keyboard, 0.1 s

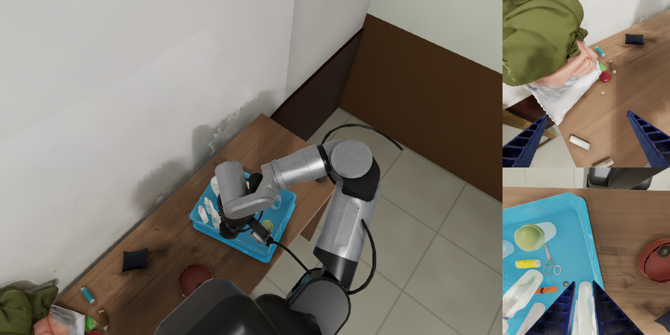R -56 934 319, 4 100 -1, -62 1 -79, 25. L -485 859 -167, -26 59 77, 94 0 33, 103. Camera 1063, -1 87 50, 100 2 0

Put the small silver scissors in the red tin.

R> d9 r3 w3 q1 x1
